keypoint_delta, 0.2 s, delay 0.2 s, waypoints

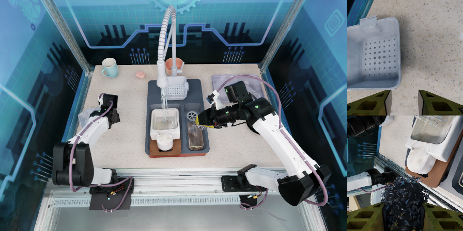R 99 666 354, -79 61 5, 61 76 21, 31. L -351 839 482, -42 78 47, 89 26 36, 27. Camera 940, -1 86 50, 100 1 0

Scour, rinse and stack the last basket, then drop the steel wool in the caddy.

R500499500519524506482478493 L494496495494494507488490499
